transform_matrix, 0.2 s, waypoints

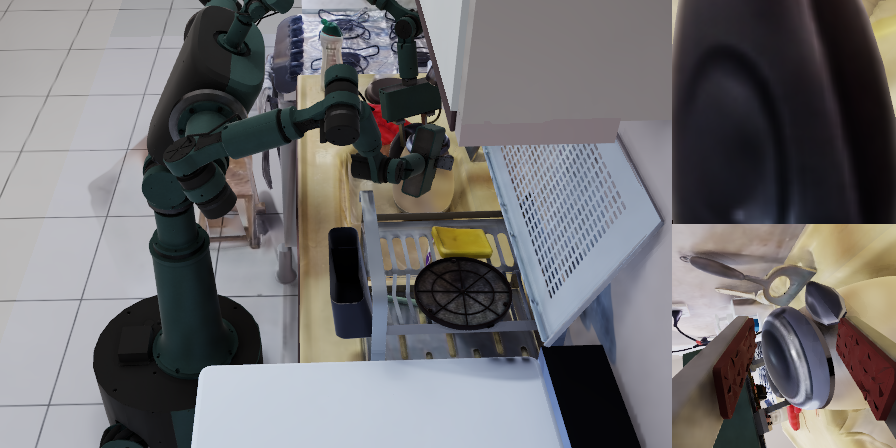R 701 -104 145, 48 78 -41, -23 -34 -91, 37. L 666 51 84, 10 -25 -96, 93 38 0, 52. Base. Head 20 49. Camera 368 -1680 1270, 5 76 -64, 100 -6 0
right matrix: 0.849 -0.230 0.476 0.701 -0.528 -0.343 0.777 -0.104 -0.015 -0.911 -0.412 0.145; gripper: 0.037
left matrix: -0.366 0.925 0.101 0.666 0.890 0.379 -0.255 0.051 -0.274 -0.003 -0.962 0.084; gripper: 0.052
base: 0.000 0.000 0.000
head: 0.350 0.851

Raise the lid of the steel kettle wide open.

right matrix: 0.861 -0.186 0.474 0.701 -0.509 -0.332 0.794 -0.101 0.009 -0.925 -0.380 0.145; gripper: 0.036
left matrix: -0.366 0.925 0.102 0.667 0.889 0.380 -0.255 0.051 -0.274 -0.003 -0.962 0.084; gripper: 0.011
base: 0.000 0.000 0.001
head: 0.351 0.852
